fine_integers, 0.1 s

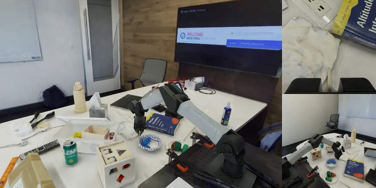R 560 -68 24, 34 -36 -87, -73 -68 0, 4. Camera -100 571 642, 67 -65 -34, -69 -72 3
56046,-6808,2386,26181,-11453,6895,400

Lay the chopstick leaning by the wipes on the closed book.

55896,-6778,2897,26178,-11438,6820,0
